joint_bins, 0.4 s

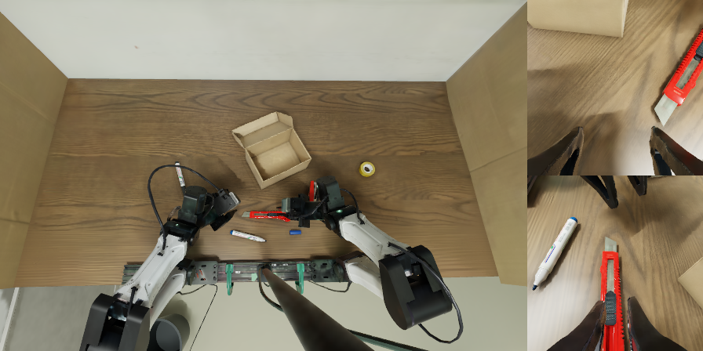R joints 18 75 21 -3 -51 -59, 190 -53 75, 8 84 -54, 100 -3 9, 16. L joints -17 60 15 -8 25 32, 213 118 56, 41 -55 -72, -83 -56 -5, 46. Camera 38 33 903, 32 -4 -95, -1 -100 3

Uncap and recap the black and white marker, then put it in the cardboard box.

127 130 129 127 127 126 41 132 110 120 129 97 82 122
